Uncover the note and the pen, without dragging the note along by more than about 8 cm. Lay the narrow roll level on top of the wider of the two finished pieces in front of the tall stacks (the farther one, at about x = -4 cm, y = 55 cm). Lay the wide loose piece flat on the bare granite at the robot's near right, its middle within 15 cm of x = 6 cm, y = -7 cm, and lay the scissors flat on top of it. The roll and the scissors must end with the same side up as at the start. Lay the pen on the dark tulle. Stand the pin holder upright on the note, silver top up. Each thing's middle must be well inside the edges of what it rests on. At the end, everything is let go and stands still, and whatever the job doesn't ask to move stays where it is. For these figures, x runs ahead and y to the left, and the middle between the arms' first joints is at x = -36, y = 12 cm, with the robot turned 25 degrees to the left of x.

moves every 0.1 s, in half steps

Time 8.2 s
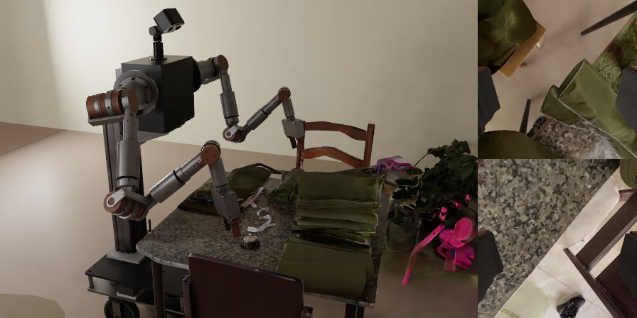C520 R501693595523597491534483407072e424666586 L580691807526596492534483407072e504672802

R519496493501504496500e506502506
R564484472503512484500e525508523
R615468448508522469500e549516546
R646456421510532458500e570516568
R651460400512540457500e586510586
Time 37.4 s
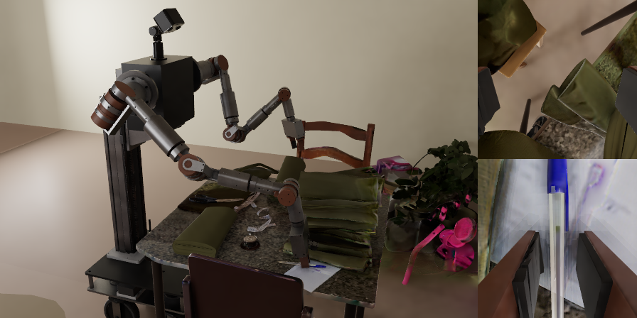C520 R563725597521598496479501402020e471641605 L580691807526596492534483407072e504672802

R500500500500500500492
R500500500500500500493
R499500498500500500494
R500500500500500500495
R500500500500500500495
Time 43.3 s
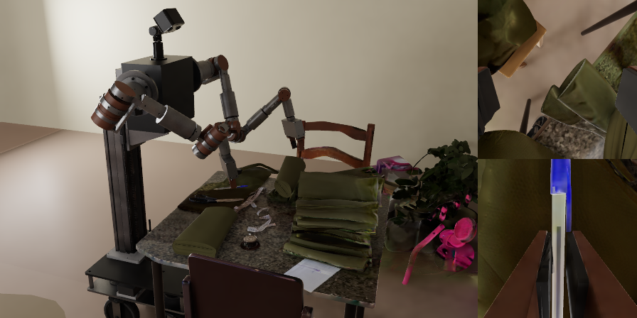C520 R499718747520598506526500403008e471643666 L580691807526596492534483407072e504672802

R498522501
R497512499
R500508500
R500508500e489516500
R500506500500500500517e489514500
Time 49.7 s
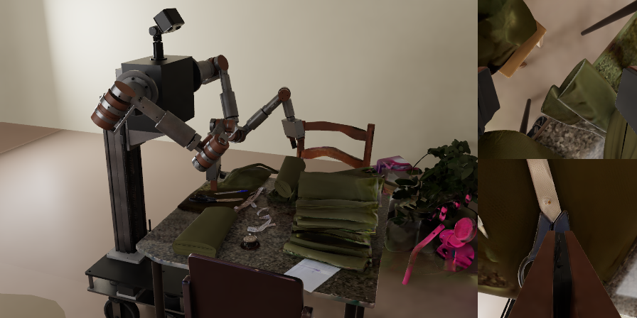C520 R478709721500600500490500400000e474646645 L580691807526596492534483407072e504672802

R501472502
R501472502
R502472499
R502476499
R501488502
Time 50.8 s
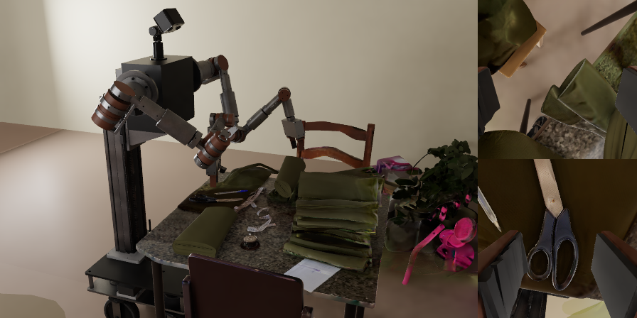C520 R478704722500600501490501401047e475644645 L580691807526596492534483407072e504672802

R498526501500500500522
R498522501500500500509
R498522501
R500518500
R499516498
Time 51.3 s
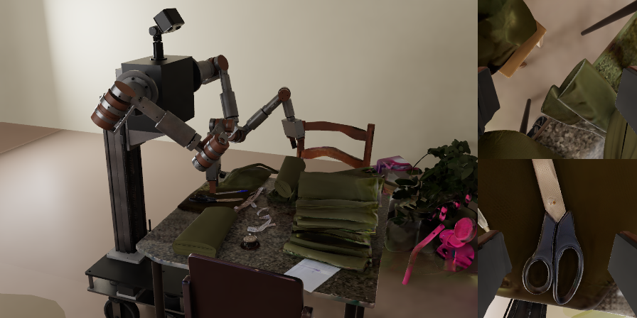C520 R478709722500600501489501401062e473647645 L580691807526596492534483407072e504672802

R497516499
R498516501
R500514500
R500510500
R500510500
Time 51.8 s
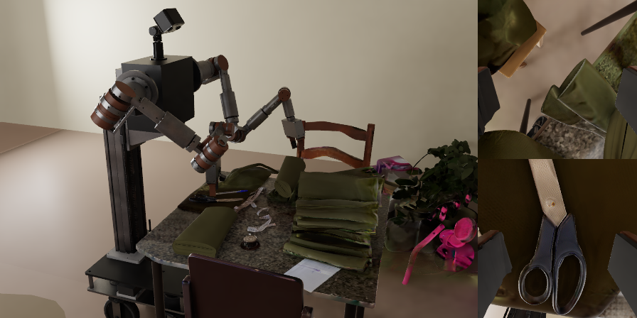C520 R478713722500600501489501401062e472648645 L580691807526596492534483407072e504672802

R498510501
R498508501
R500508500
R500508500
R500506500
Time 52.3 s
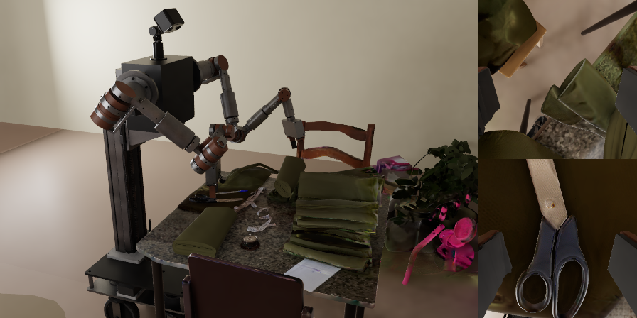C520 R478715722500600501489501401062e472649645 L580691807526596492534483407072e504672802

R500504500
R500504500
R498506501
R498506501
R500504500
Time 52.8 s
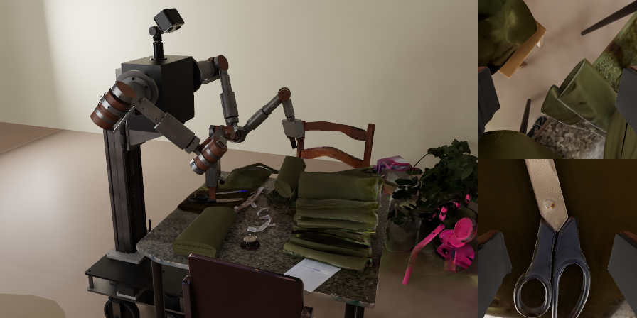C520 R478717722500600501489501401062e471650645 L580691807526596492534483407072e504672802

R500504500
R500504500
R500506500
R500506500
R500504500
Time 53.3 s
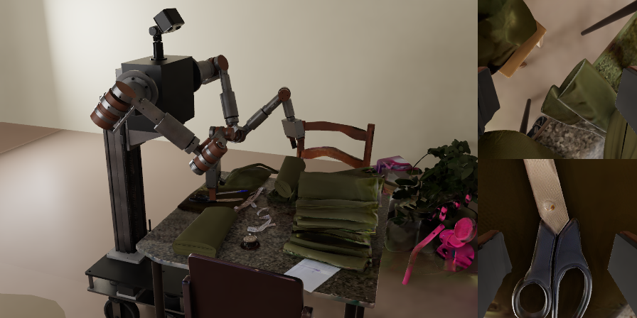C520 R478718722500600501489501401062e471650645 L580691807526596492534483407072e504672802

R500504500
Re493510498
Re493508498
hold
hold
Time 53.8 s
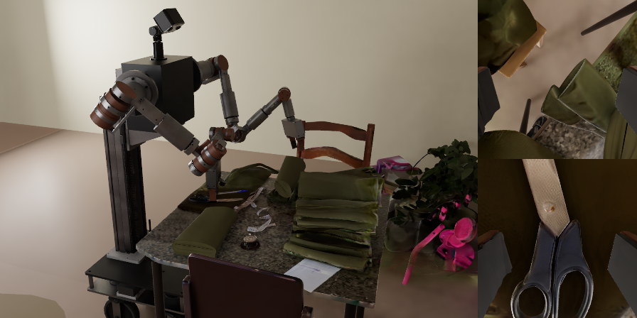C520 R478719722500600501489501401062e470651645 L580691807526596492534483407072e504672802

hold
R500512500
R498524501
R498520501
R500512500
R500510500
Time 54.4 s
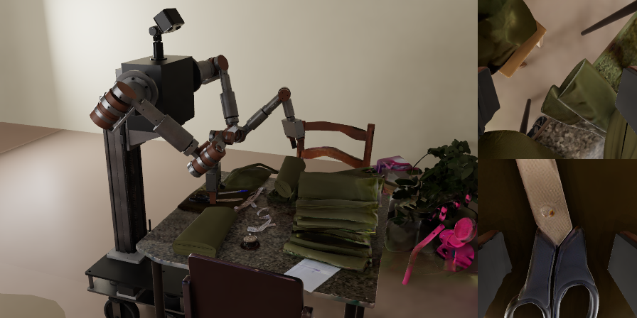C520 R478722722500600501489501401062e469652645 L580691807526596492534483407072e504672802

R500506500502500499460
R500502500502500499460
R499500498500500500460
R499500498498500501460
R500500500500500500460
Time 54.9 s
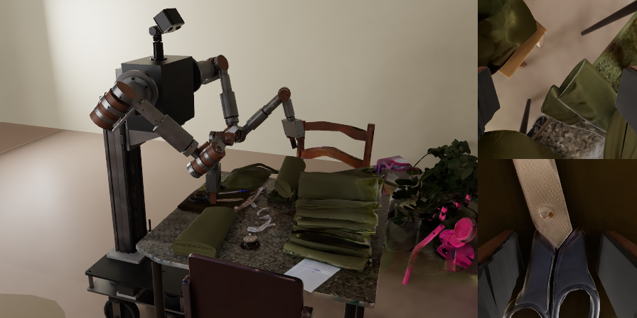C520 R478723722500600501489501401046e469653645 L580691807526596492534483407072e504672802

R500488500
R500476500
R501472502
R500472500
R500472500
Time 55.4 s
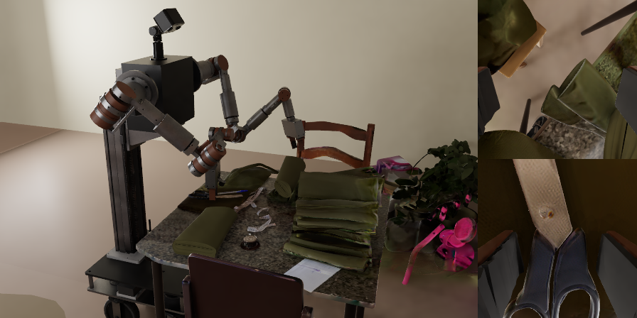C520 R477718722500600501489501401046e470651644 L580691807526596492534483407072e504672802

R503472501
R503476501
R500476500
R500474500
R500472500
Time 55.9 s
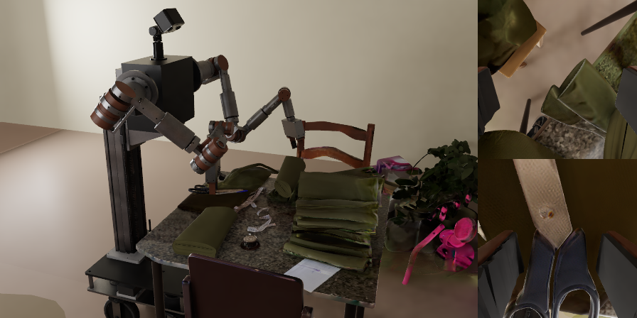C520 R477712722500600501489501401046e472649645 L580691807526596492534483407072e504672802

R500472500
R501472502
R501472502
R500476500
R500488500
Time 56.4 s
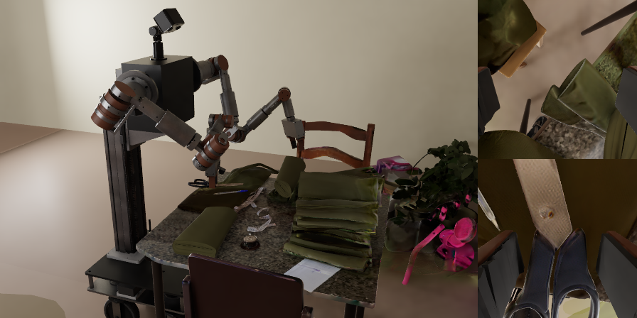C520 R477704722500600501489501401046e474646645 L580691807526596492534483407072e504672802

hold
hold
hold
R503502497500498500490e501498497
R507504485500492500490e503496486
R514506467497484499490e508492469
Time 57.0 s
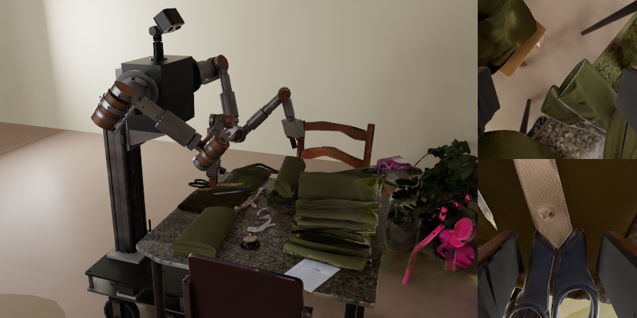C520 R478704720500600501494501400046e474645642 L580691807526596492534483407072e504672802

R519508453497478497490e511486455
R522508439497472497490e512482440
R526508425497466497490e512476428
R527506411497462497490e510468416
R524504402495460498490e507462408
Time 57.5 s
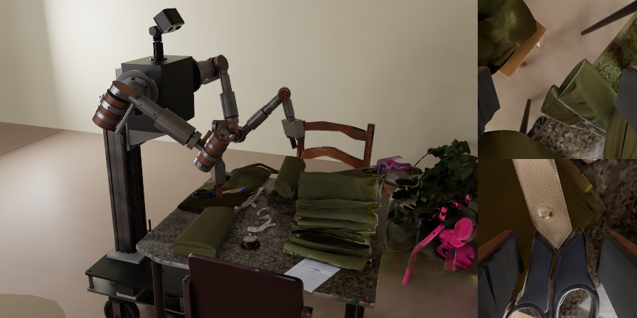C520 R484706701503600499526498403046e477639625 L580691807526596492534483407072e504672802

R522500396495458498490e501456404
R516496392496456499490e495452400
R511492390496454501490e488448398
R503488392496456501490e482446402
R497484393496458501490e476442404
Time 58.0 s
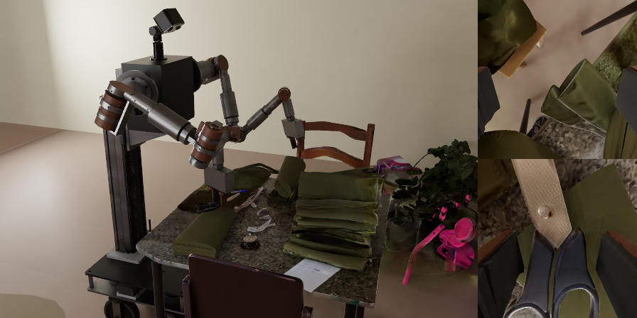C520 R486704673503600498565496424046e474626599 L580691807526596492534483407072e504672802

R491482399497460503490e469442409
R487482407499462503490e464446417
R481480418501464502490e459446423
R477478425501470502490e458452432
R477480438501472504490e460458442
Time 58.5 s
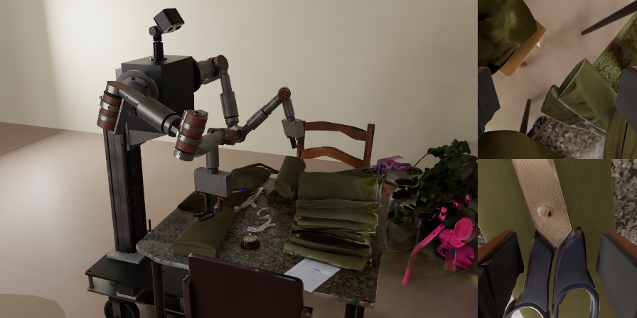C520 R481699652501600499587498451046e465613579 L580691807526596492534483407072e504672802

R480482452501476504490e465464455
R481484460503482501490e469470462
R487490471502488499490e475480473
R492494484500494500490e487490488
R498498494e497496497
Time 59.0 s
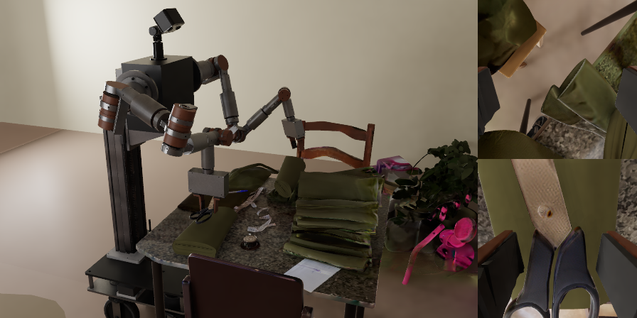C520 R477696644500600500593500463046e458607571 L580691807526596492534483407072e504672802

hold
hold
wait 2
R500512500
R498524501
R500528500
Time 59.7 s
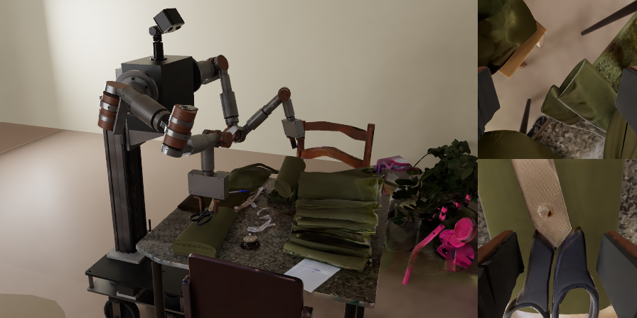C520 R478698644501600500593499463046e458607571 L580691807526596492534483407072e504672802

R500528500
R498524501
R498524501
R500526500
R498528501e506504506
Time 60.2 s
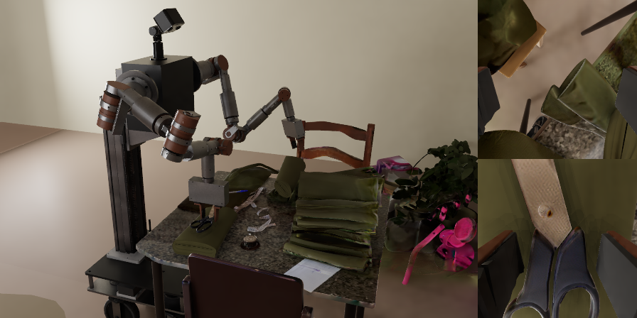C520 R477706644500600501593500463046e458611572 L580691807526596492534483407072e504672802

R498528501e506504506
R499524498
R500516500
R500510500
R500506500500500500514
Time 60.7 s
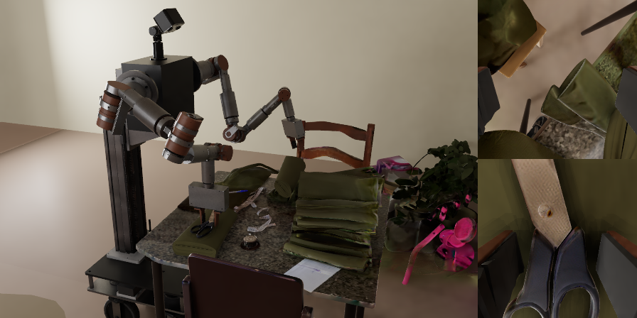C520 R478711644501600501593500463048e459613573 L580691807526596492534483407072e504672802

R500502500500500500511
R500500500500500500507
hold
hold
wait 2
R500488500
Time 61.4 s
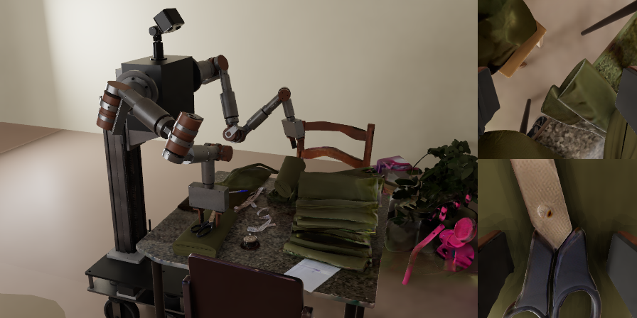C520 R477711644500600500593500463059e459612573 L580691807526596492534483407072e504672802

R498476501
R500474500
R502472499
R502472499
R502480499
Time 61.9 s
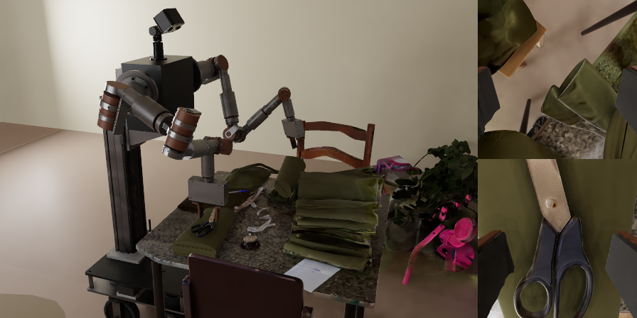C520 R477704644500600500593500464059e459609572 L580691807526596492534483407072e504672802

R502478499500500500510
R500474500500500500510e506472500
R503472501e506470500
R502470499
R500472500
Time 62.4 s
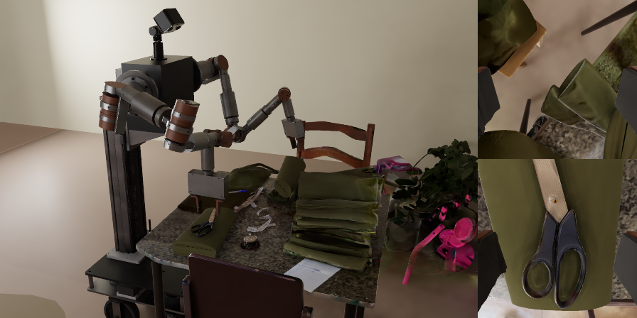C520 R477697644500600500593500464068e460604572 L580691807526596492534483407072e504672802

R502478499
R502490499
hold
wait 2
R522506507506508498500e494510496
R577520512521530492500e474534482
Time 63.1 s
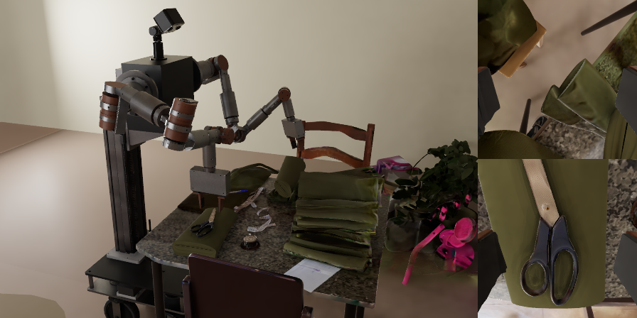C520 R482696646503600505591500458068e458604570 L580691807526596492534483407072e504672802

R637532497534552483500e449554470
R662538454534560477500e436558464
R645536418524556478500e440548469
R589526423512538487500e459530481
R531514463503516497500e483512494
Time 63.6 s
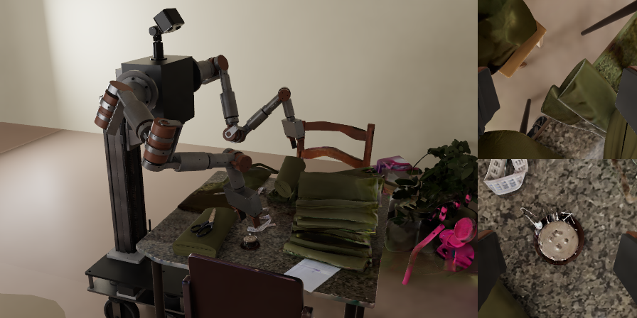C520 R516703632526594521564500423068e445615563 L580691807526596492534483407072e504672802

R504504492
hold
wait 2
R498512501
R500524500
R498530501
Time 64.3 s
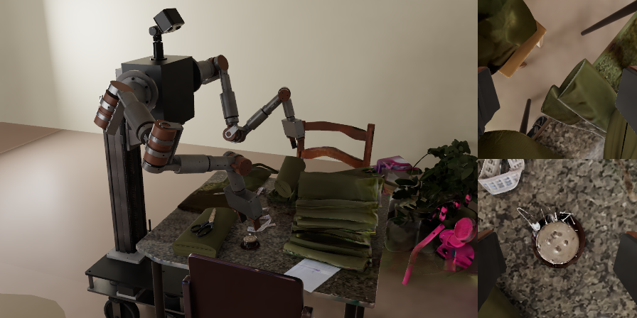C520 R516706633526594521564500423068e445616564 L580691807526596492534483407072e504672802

R498530501
R498530501
R498524501
R498524501
R501526502
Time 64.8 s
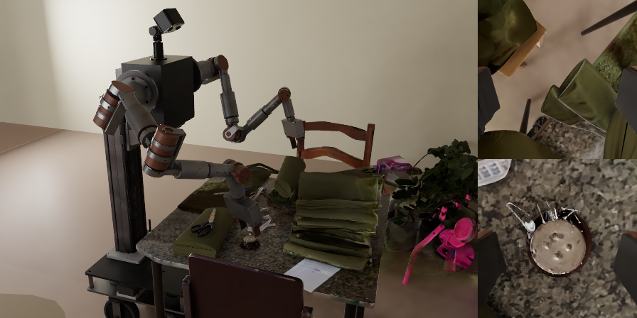C520 R516713633526594521564500423068e446620565 L580691807526596492534483407072e504672802

R498528501
R498530501
R498528501
R498524501
R498518501
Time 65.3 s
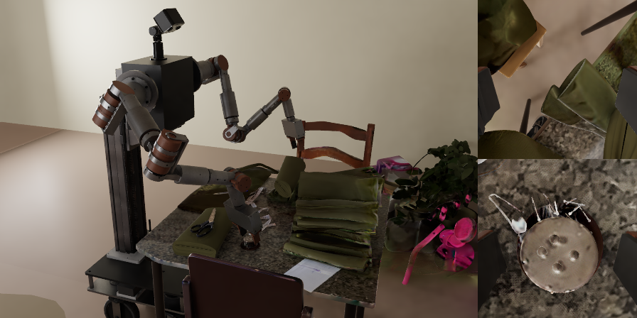C520 R516720633526594521564500423068e446623566 L580691807526596492534483407072e504672802

R500512500
R500504500500498500460
R500502500500498500460
R500500500500500500460
R500500500500500500460
